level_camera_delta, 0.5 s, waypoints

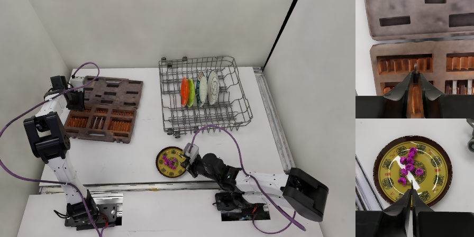R 40 923 337, -78 42 47, 51 0 86, 2. L -466 918 632, 6 82 57, 99 1 -11, 11. Camera 984, 2 85 53, 100 -2 0

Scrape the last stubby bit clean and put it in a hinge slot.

R499499500500500500498 L501498505501501497489
